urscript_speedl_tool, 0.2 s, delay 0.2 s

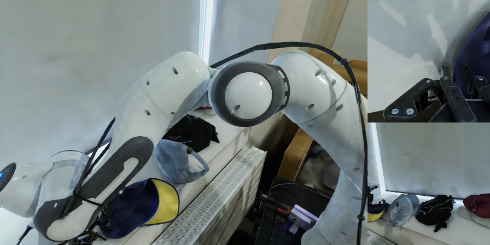R -235 642 370, 33 92 22, 53 -37 76, 24. Camera 661, 0 55 83, 100 0 0

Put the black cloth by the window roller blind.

speedl(in_tool([0.000, 0.000, 0.000, 0.00, 0.00, 0.00]), a=5)
rq_move(186)
